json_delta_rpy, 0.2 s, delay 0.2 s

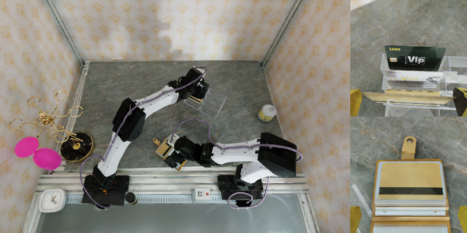R 145 4 48, 40 53 -75, 80 -60 -1, 93. L 458 -116 137, 65 -37 -66, -51 -86 -1, 84. Camera -189 15 960, 49 -2 -87, -1 -100 2

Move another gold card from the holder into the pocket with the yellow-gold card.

{"left": {"position": {"x": -0.6, "y": -0.4, "z": -5.9}, "rotation": {"roll": -0.2, "pitch": -0.2, "yaw": 0.0}, "grip": 0.80}}
